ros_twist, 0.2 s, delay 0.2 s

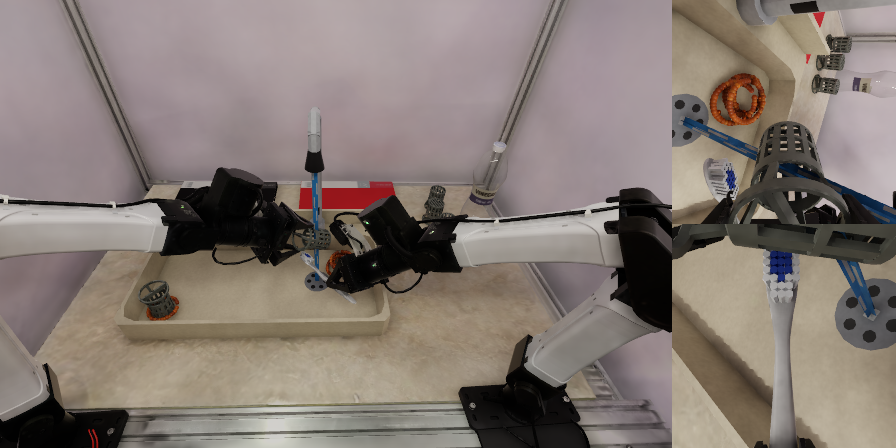R 212 -74 119, 25 67 -70, 54 -70 -47, 12. L 287 -9 175, 42 -72 -55, 28 -48 83, 56. Camera -199 -35 638, 75 -7 -66, -7 -100 2

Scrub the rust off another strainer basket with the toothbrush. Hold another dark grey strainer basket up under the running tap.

right_twist: {linear: {x: 0.014, y: 0.002, z: 0.008}, angular: {x: -0.02, y: -0.09, z: 0.01}}
right_gripper: {position: 0.000}
left_twist: {linear: {x: 0.000, y: 0.000, z: 0.000}, angular: {x: 0.00, y: 0.00, z: 0.00}}
left_gripper: {position: 0.016}
